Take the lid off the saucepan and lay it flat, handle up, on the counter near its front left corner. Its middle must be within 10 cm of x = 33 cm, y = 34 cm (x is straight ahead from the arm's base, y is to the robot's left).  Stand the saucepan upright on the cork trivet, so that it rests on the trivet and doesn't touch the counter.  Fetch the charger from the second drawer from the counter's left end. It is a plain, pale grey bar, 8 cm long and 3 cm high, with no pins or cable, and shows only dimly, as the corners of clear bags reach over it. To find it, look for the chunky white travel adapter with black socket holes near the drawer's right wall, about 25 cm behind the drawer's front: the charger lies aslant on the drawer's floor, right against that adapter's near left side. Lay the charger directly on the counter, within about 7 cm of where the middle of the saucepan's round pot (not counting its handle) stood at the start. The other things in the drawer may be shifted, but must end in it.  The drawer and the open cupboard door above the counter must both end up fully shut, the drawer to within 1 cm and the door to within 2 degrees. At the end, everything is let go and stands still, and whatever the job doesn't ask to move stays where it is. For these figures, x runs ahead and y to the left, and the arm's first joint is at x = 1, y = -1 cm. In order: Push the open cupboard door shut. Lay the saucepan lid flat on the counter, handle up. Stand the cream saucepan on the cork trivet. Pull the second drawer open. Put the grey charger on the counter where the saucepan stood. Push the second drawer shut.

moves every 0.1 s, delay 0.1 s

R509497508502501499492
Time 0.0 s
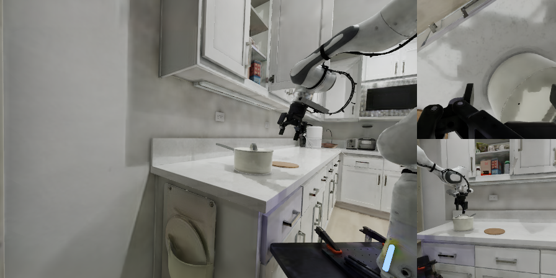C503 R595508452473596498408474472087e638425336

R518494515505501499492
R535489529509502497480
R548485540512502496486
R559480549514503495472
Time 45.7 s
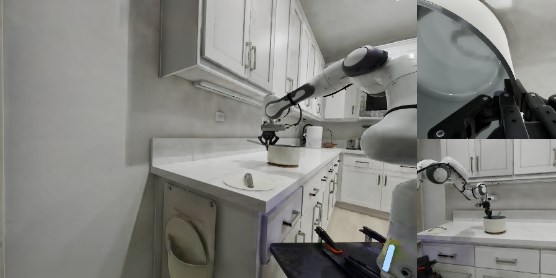C503 R599529524510597523402505519005e643444401

R499509503
R499509504
R499508504
R499507504
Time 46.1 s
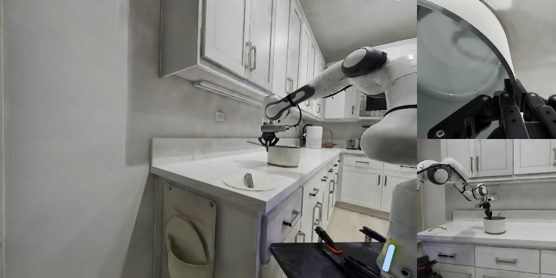C503 R599530524510597523402506518005e643444402

R499507504e493502504
R500507504
R500506503
R500505502
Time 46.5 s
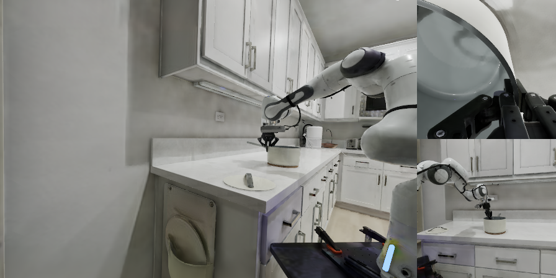C503 R599530525512597523402507518005e642444402

R500505501
R500505500
R500505499
R500505499
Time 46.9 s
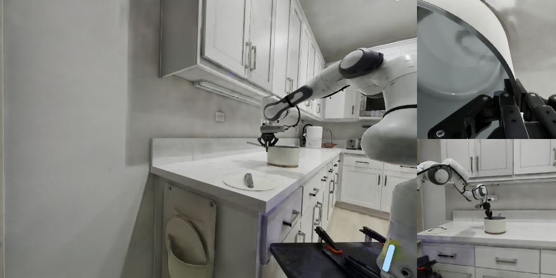C503 R599530525512596524402508518005e641444402

R500505499
R500505499499501501531
R500505499499501501531
R500505498499501501529
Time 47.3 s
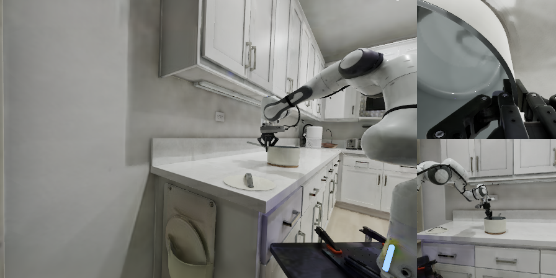C503 R599530526512596524402508519012e641444402

R497507496499501501519
R496507495499500501510
R496507495
R497507495
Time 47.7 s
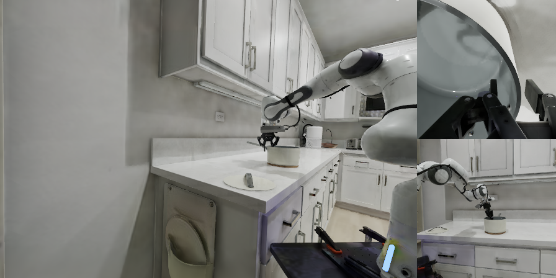C503 R599530526513596524402508519036e641445402

R498505496
R498503498
hold
hold
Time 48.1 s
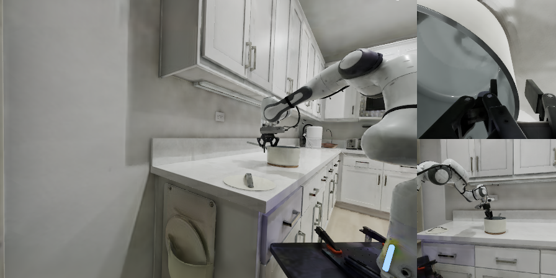C503 R599532525512596523402508519036e641445403

hold
R499491497
R498483495
R497467491
R497453487
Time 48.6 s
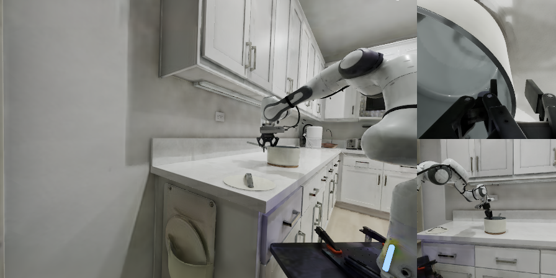C503 R597530525511596524402506519036e641443401

R503445482499500500500
R510443478
R536459473498500503500
R559477470498500507500
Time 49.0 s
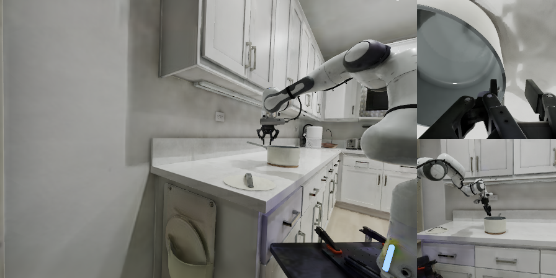C503 R597515522507596525402502522036e642438394

R579493466499500510500
R588503465501500512500e494470439
R588507463501500511500e484474443
R585506462502501510500
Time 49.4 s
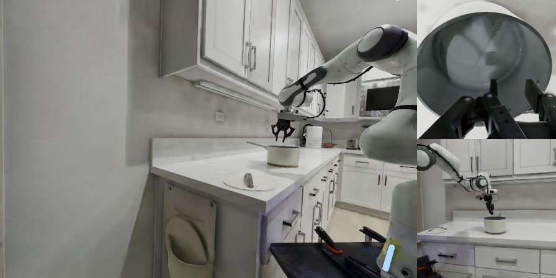C503 R621514514491597524404485524036e644432381

R582504462503501510500
R580502463503501510500
R576506466503501511500
R571510470503501511500
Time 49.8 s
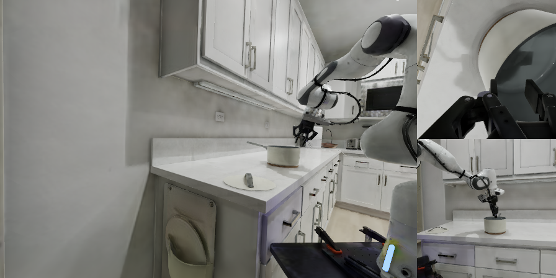C503 R647516505479594527408471527036e642428372

R560520474503501512500
R552527477502502514500
R541538483502502515500
R533545489502503515500
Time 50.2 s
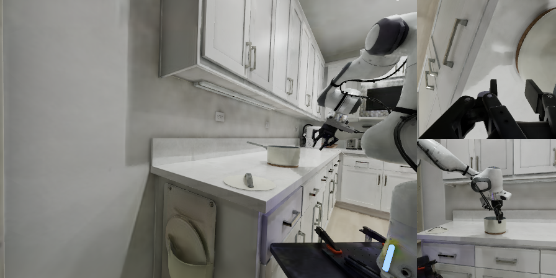C503 R666523497469590532415459532036e646428371

R524557496503504516500
R519564502504506516500
R514573506504507516500
R511578509504508516500
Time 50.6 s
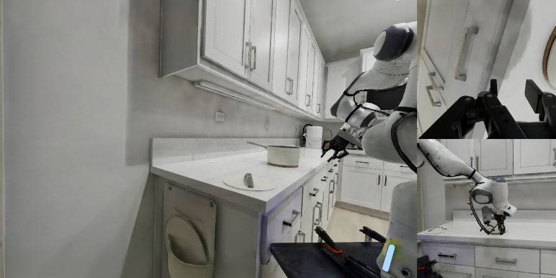C503 R673539495459584536424447537036e656432374

R510580511504508516500e556539532
R509581512504509516500e556546533
R508579514504508515500
R506575519505508514500
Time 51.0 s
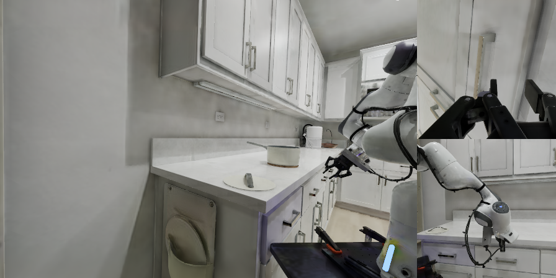C503 R677566494450575543440434546036e673443382

R499563526505506510500
R493553530505504507500
R488539532504501504500
R484529533504500502500
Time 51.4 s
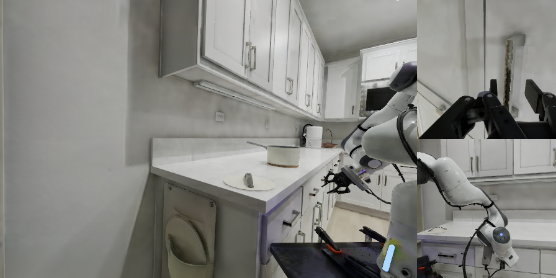C503 R676583497446570547449429548036e684455387

R486519530504499500500
R488514526503499499500
R492509521503499499500
R495507518503499499500
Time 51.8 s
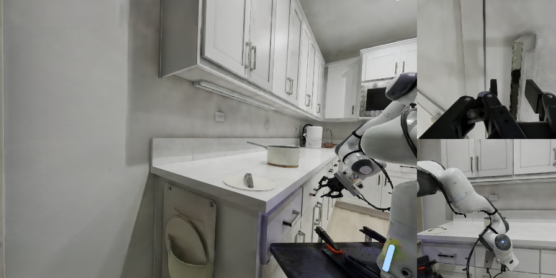C503 R671591503445569547450428548036e687463393

R498505515503499499500
R499504513503499499500
R500502511503499499500
R500501510503499499500
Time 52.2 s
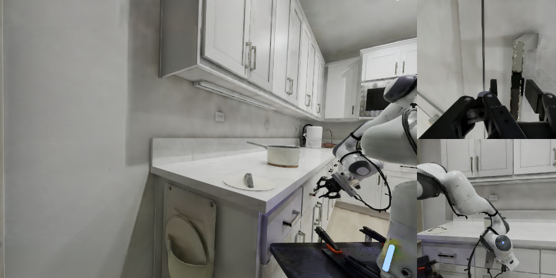C503 R670592504445569548451428548036e687464394

R501500509503498499500
R500500509503498499500
R500500509503498499500
R500500508
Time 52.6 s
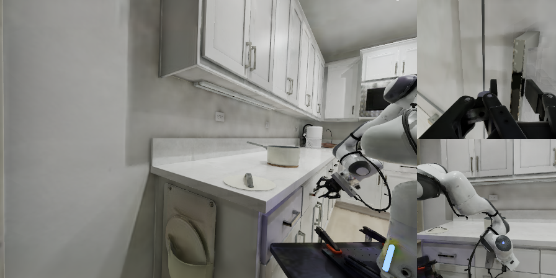C503 R670592505446569548450427547036e687465394

R500501505
R500501502
hold
hold
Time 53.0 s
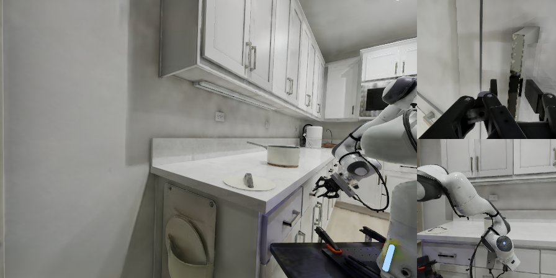C503 R670592507446568549449427545036e687466395

hold
hold
hold
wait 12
R501499500500500500464
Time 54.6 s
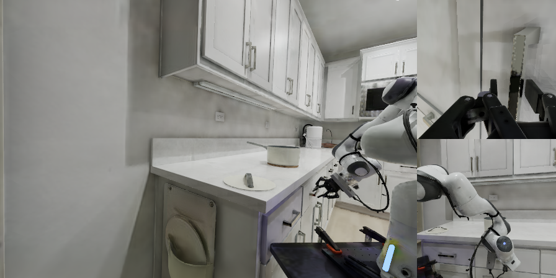C503 R670592506445568549449427545036e687466395

R501499500500500500464
R500499500500500500468
R501500499500500500478
R502503498499501499486
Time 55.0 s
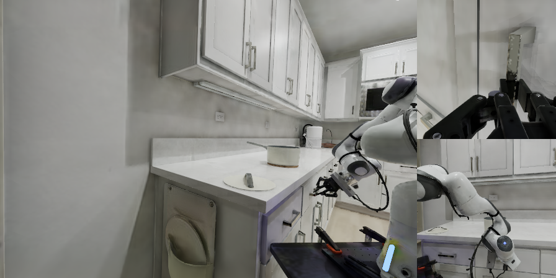C503 R669591507445567549450426545015e687465395

R502503498499501499486
R502503498499501499486
R502503498
R502503498
R502503498
R502503498
R506503495
R510503491
R518503484
R526502477
R540502465
R551502455
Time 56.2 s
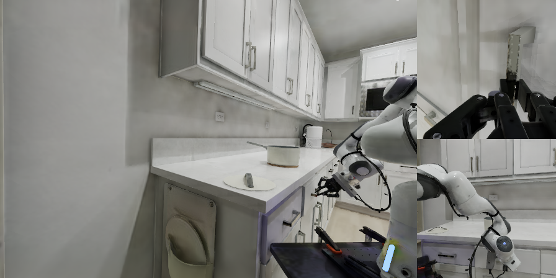C503 R673591504445568549450427546015e688464393

R560502447
R565502442
R566502442
R564502443
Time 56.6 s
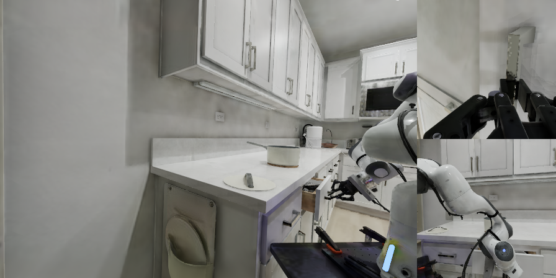C503 R688591490445568549450427546015e691461386

R561502446
R557502450
R554502453
R551502454
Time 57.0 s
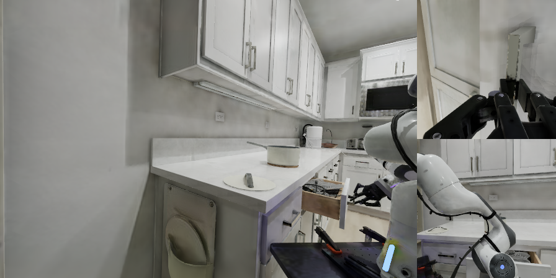C503 R706591474447569549449427547015e694459377

R550502455
R550502455
R551502455e513509485
R552502454501498502490e513512485
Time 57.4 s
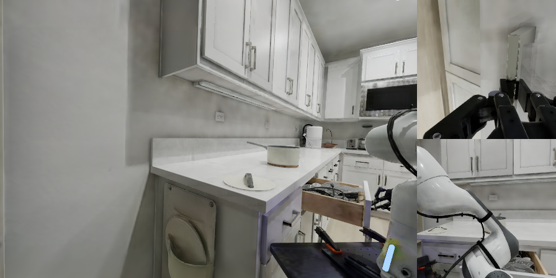C503 R721591460448569549449428547015e696459371

R545502460501497502490
R537502467501497502490
R525502477501497503490
R515502486501497503490
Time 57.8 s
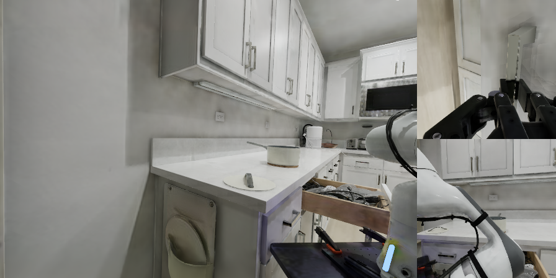C503 R735591447449570550449429548015e698460368

R505502495501496504490
R499502500502496504490
R495502504502496504490
R494502504502496504490
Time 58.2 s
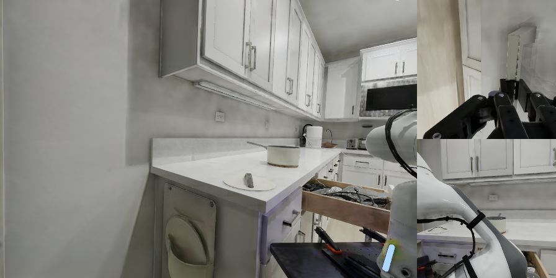C503 R738591445449571550449429548015e699461367

R494502504502496504490
R494502504502496504490
R494502504502496504490
R494502504501497504490
R494502504501498503490
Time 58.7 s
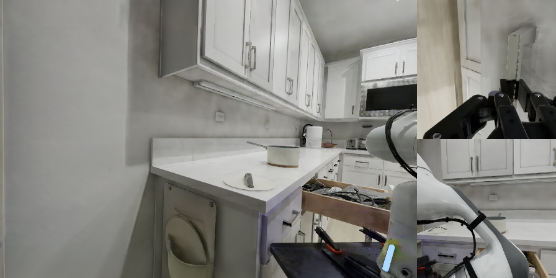C503 R738591445447569549449428547015e699462366

R495502504
R495502504
R495502504
R495502504
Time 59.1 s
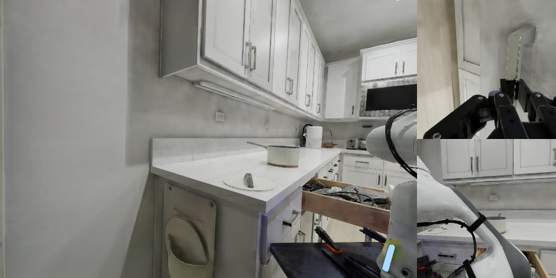C503 R738591445446568549450427546015e700463366

R495502504
R495502504500499500517
R495502504500499500517
R495502504500499500516
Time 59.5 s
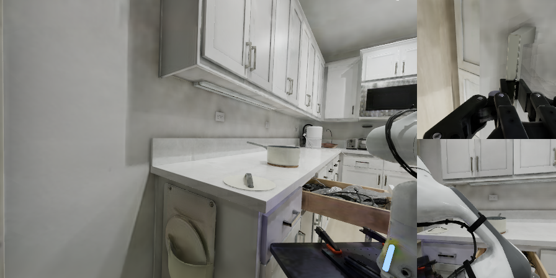C503 R737592445445568549450426545024e700463366

R499500503500500500508
R500498504
R501496503
R502496502
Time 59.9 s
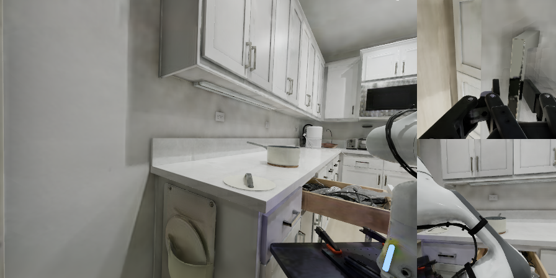C503 R736593445444567548450426545031e701464366

R502496502
R502496502
R502497502
R501497501
R505493497
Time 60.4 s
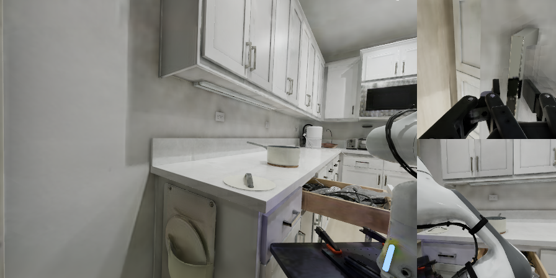C503 R736592446444567548449426545031e701464366

R508489493
R514479487500500499500
R519471480500500498500
R517458481500494492500
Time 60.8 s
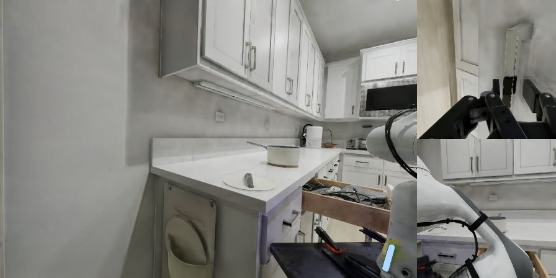C503 R739588445445568549449426544031e699462366

R512448484500488486500
R503442492500482480509
R496440496501478477509
R487448500501475477509
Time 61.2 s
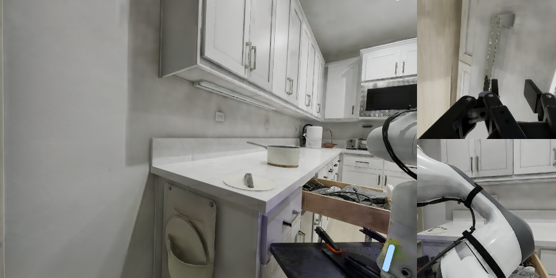C503 R744572445450575544434435536041e693453364

R483458503502474478500
R480473509502472479500
R479484514502471480500
R479495520502470482500
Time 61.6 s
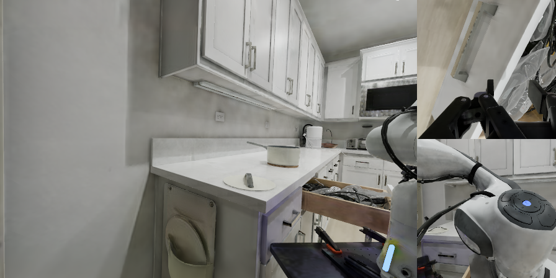C503 R738559450456584533415449515044e684445367

R479502526503470482500
R480507529503470483500
R481509532504469484500
R482509534504469484500
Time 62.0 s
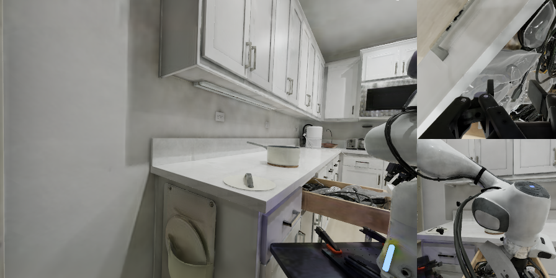C503 R730558461461589521408462488044e680443372

R484509536504468485500e493505525
R486509539504468485500e494507526
R487509541504468485500
R489510541504468485500
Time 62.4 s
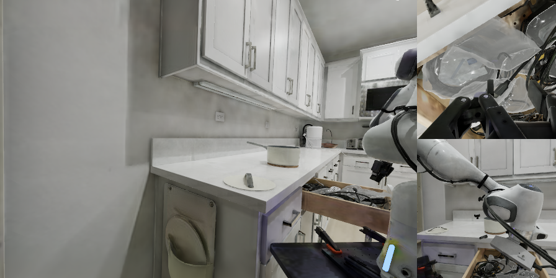C503 R721559472468594512412475459044e677444378

R489511541504468486500
R489511542504468486500
R489511544504468486500
R488512545504467487500
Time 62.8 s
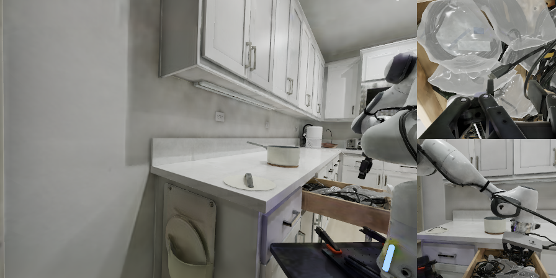C503 R714560484479598505426488434044e675446385

R487513545504467487500
R486517544504468488500
R486520543504468489500
R485527540503469490500
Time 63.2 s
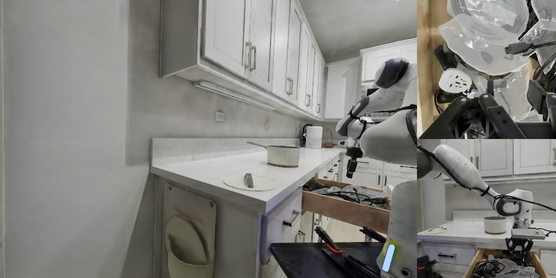C503 R707562495490599502449497414044e674450392

R485532538502470491500
R486540533501472493500
R487545529500475495500
R492542524500479496500
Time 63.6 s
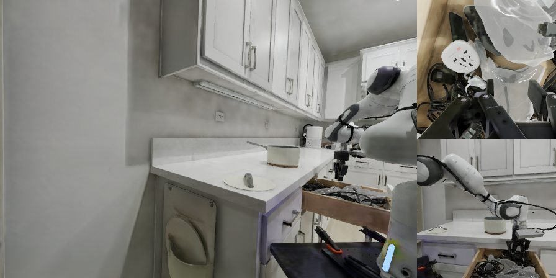C503 R700571503497600500472499404044e673455399

R496537520500482496500
R502527516501486497500
R504519513501490497500
R507512511501492498500
